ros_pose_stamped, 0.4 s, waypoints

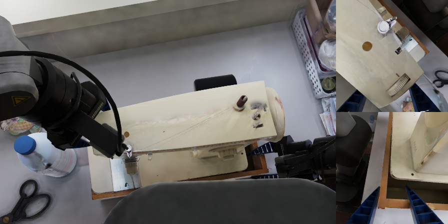R 223 -210 50, -2 77 -64, 97 17 17, 49. L 288 137 241, -7 -27 -96, -81 58 -11, 64. Camera 136 4 900, 26 -1 -97, -4 -100 0
right_pose: {position: {x: 0.2231, y: -0.2100, z: 0.0501}, orientation: {x: -0.556, y: -0.714, z: -0.328, w: 0.269}}
right_gripper: {position: 0.0494}
left_pose: {position: {x: 0.2880, y: 0.1366, z: 0.2412}, orientation: {x: 0.445, y: -0.884, z: 0.106, w: 0.092}}
left_gripper: {position: 0.0640}

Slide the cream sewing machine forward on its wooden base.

right_pose: {position: {x: 0.2262, y: -0.2104, z: 0.0502}, orientation: {x: -0.558, y: -0.713, z: -0.330, w: 0.266}}
right_gripper: {position: 0.0353}
left_pose: {position: {x: 0.2676, y: 0.1367, z: 0.2381}, orientation: {x: 0.442, y: -0.885, z: 0.098, w: 0.107}}
left_gripper: {position: 0.0614}
